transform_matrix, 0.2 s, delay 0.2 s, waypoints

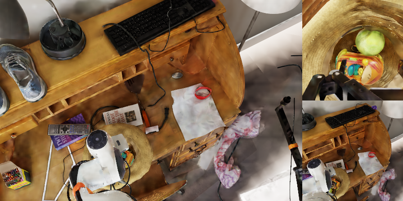R 573 -115 136, -2 -2 -100, 86 51 -2, 78. Camera 255 -60 1403, 30 -27 -91, -66 -75 0
matrix: -0.506 0.862 -0.016 0.573 0.862 0.506 -0.020 -0.115 -0.009 -0.024 -1.000 0.136; gripper: 0.078

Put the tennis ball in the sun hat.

matrix: -0.497 0.868 -0.003 0.570 0.868 0.497 -0.004 -0.111 -0.002 -0.004 -1.000 0.228
